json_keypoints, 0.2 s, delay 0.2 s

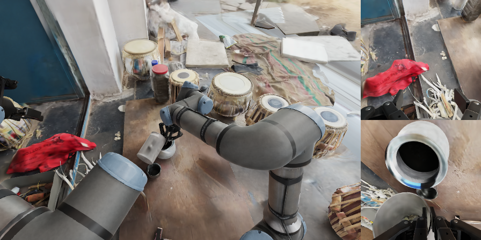R 462 28 180, -46 39 -79, -41 -89 -20, 10. L 381 528 420, 49 -2 -87, -2 -100 2, 87. Camera -106 -54 938, 69 1 -72, 2 -100 1
{"right": {"points": [517.2, -18.7, 274.9, 467.6, 41.6, 182.6, 455.4, 15.3, 176.7]}, "left": {"points": [323.0, 531.4, 524.9, 380.5, 475.0, 421.0, 382.1, 582.0, 419.0]}}

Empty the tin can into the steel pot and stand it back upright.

{"right": {"points": [548.6, -34.1, 244.2, 479.1, 30.1, 169.7, 468.9, 13.0, 167.2]}}
